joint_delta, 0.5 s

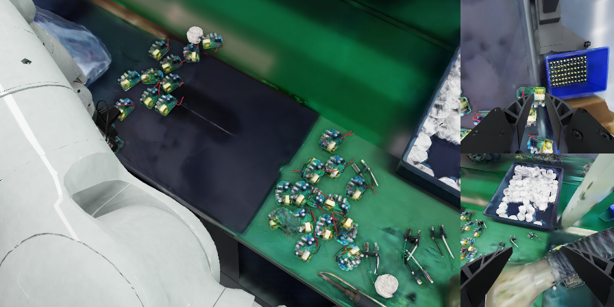R joints -21 12 0 -131 96 37 -20, 357 -316 229, 53 14 -83, 25 -97 -1, 89. L joints -34 -26 120 -88 -16 -16 -4, 146 563 28, 0 -1 -100, -99 12 0, 30. Camera 39 141 805, 31 20 -93, 55 -83 0

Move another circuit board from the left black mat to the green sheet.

L522514475511505503495501
